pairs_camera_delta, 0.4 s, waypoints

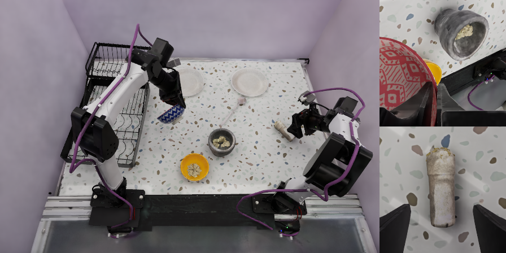R 426 -7 973, -42 -20 88, 82 -49 28, 63. L -27 -81 866, 51 32 80, 86 -24 -45, 6. Camera 942, 1 -49 -87

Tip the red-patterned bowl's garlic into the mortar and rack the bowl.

R: position x=+0 y=+0 z=+0 grip=-1 | L: position x=-70 y=-12 z=+27 rotation rx=+13.5 ry=-9.0 rz=+7.9 grip=-6
